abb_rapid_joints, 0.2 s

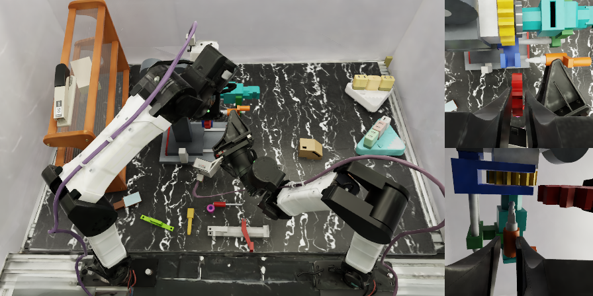R joints 56 100 39 74 24 -103, 331 6 241, 84 51 20, -24 1 97, 17. L joints -48 99 122 -76 -31 -37, 306 62 315, 72 -3 -70, -3 -100 2, 12. Camera -172 -4 921, 52 4 -85, 2 -100 -4
T_ROB_R: MoveAbsJ [56.2,100.2,38.9,74.1,24.5,-103.0], vmax, fine, tool0;
T_ROB_R: g_MoveTo 17.4;
T_ROB_L: MoveAbsJ [-47.9,99.4,121.7,-75.8,-30.8,-36.6], vmax, fine, tool0;
T_ROB_L: g_MoveTo 12.0;

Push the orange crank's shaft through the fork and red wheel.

T_ROB_R: MoveAbsJ [56.2,99.6,39.2,75.4,25.0,-103.4], vmax, fine, tool0;
T_ROB_R: g_MoveTo 0.0;
T_ROB_L: MoveAbsJ [-47.4,99.3,121.2,-76.9,-31.1,-36.2], vmax, fine, tool0;
T_ROB_L: g_MoveTo 0.5;
